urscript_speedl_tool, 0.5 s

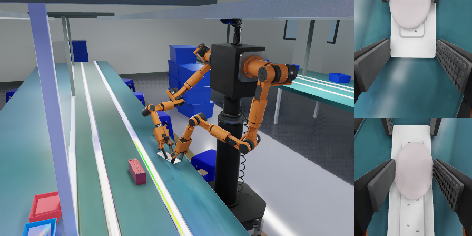R -48 805 1514, 36 82 -44, -77 0 -64, 46. L -4 814 1466, -28 90 33, 77 0 64, 55. Camera 827, 0 34 94, 100 0 0

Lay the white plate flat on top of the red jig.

speedl(in_tool([-0.047, 0.001, -0.031, 0.00, 0.00, 0.00]), a=5) # right
rq_move(114) # right
speedl(in_tool([0.001, 0.000, 0.000, 0.00, 0.00, 0.00]), a=5) # left
rq_move(102) # left
